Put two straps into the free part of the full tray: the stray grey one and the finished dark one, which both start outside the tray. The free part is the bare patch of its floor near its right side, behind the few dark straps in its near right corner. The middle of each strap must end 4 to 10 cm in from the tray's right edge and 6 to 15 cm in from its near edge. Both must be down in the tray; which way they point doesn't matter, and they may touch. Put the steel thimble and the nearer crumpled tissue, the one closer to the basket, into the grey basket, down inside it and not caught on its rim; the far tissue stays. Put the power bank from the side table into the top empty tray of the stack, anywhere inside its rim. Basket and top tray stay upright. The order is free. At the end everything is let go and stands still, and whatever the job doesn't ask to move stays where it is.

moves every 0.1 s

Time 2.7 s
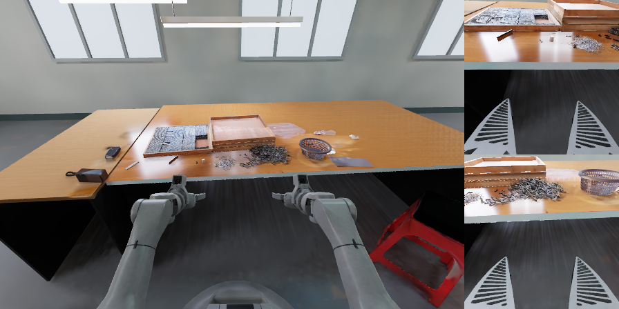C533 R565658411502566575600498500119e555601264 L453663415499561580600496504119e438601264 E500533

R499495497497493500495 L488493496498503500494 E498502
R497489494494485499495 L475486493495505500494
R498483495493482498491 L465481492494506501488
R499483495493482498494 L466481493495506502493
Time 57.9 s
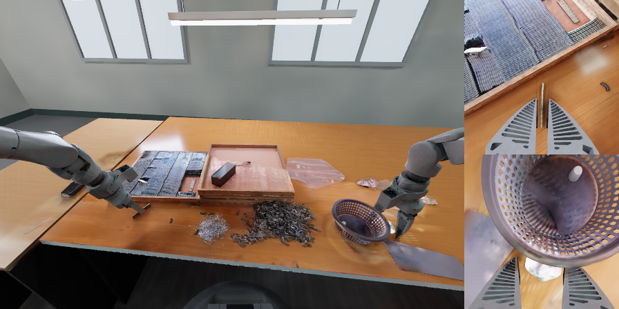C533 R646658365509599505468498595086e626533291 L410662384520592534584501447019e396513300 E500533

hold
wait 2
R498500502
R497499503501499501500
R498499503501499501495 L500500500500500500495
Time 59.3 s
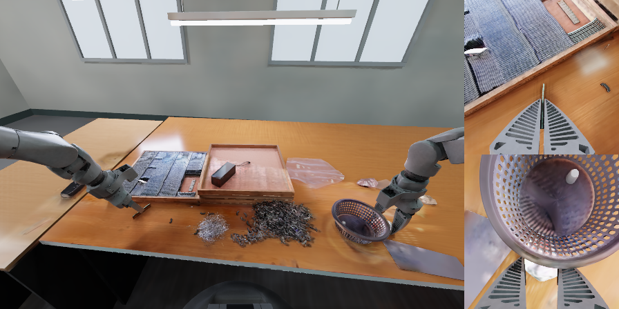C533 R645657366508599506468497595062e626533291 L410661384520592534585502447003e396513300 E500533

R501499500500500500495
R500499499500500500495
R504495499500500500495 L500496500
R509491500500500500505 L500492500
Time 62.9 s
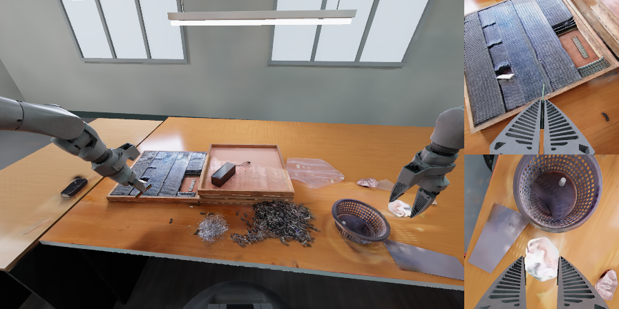C533 R652634367508599506468497595062e628525287 L410645400513590541591506459003e400505303 E500533

L516494546503487502500e531503529
L526495545503486502500e534505530
L534499539502486501500e537508529
L542503531500488499500e538510527
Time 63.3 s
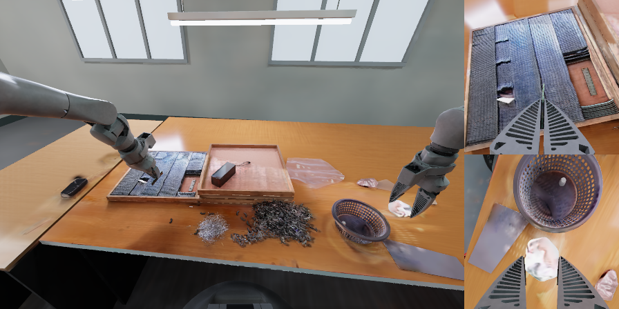C533 R652634367508599506468497595062e628525287 L421643418503589546597508479003e413507314 E500533

L547505525499489498500e538512524
L549507517498490498500e536513520
L548509509497491498500e533512516
L543510503496493497500e528511513
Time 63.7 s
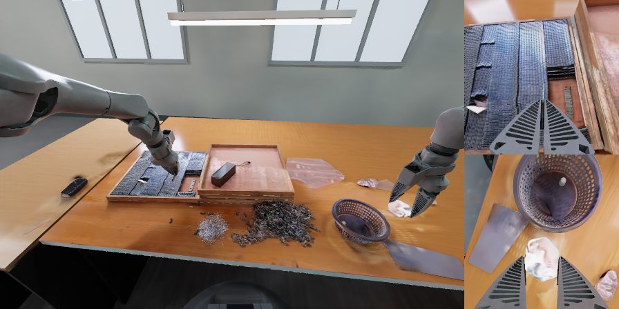C533 R652634367508599506468497595062e628525287 L439644425500590544600503493003e425511321 E500533

L535509500497495497500e522509509
L522506499498497499500e513506505
L510502501e506503502
L503501500
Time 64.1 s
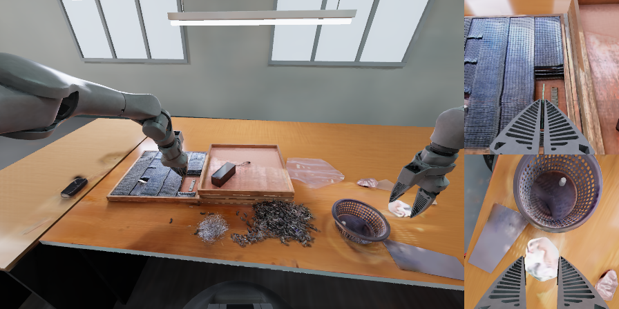C533 R652634367508599506468497595062e628525287 L446646424500591542600502496003e430513323 E500533

hold
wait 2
R490501500499498501500e500499501
R464503501498493503500e499495502
R435504500498487506500e499491502
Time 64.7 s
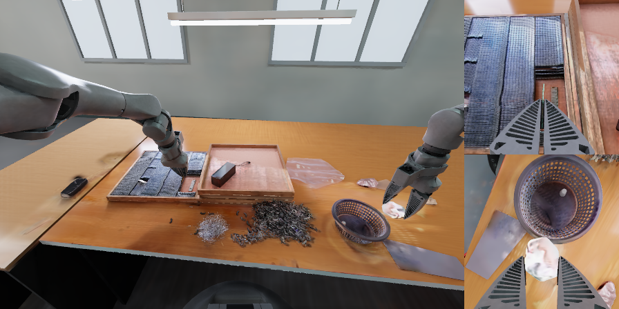C533 R642636366505600504462498592062e628524288 L446646424500591542600502496003e431513323 E500533

R422502497497485508500e499488502
R429499495497486507500e498488503
R450498494498490504500e499491502
R478498497500496502500e500495499
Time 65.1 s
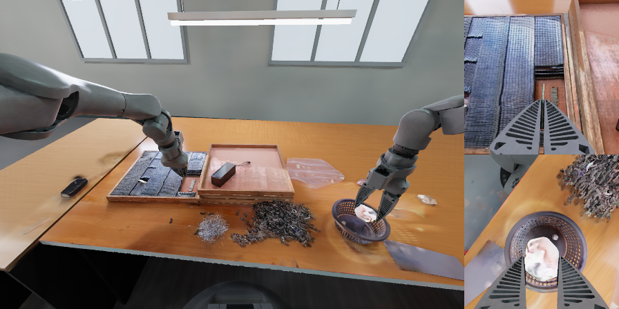C533 R619636363496600501447498585062e628520288 L446646424500591542600502496003e431513323 E500533

R496498501
R502499502
hold
hold
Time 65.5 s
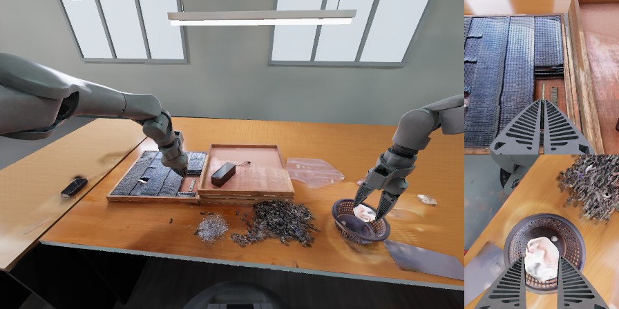C533 R618636363496600501447497585062e628520288 L446646424500591542600502496003e431513323 E500533

R501510502 L501507501
R501521503 L503513501
R501528500 L504517501
R500529499 L503518502
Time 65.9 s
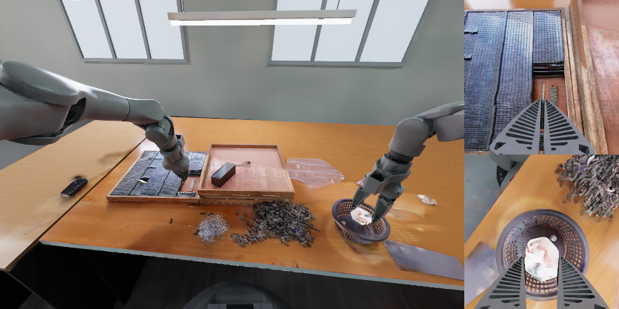C533 R618643364496600502448496585062e627523290 L447651424500591542600502497003e432516324 E500533

R500529498 L501518502
R500529498 L500518501
R500523498 L499516501
R500517497 L499514501
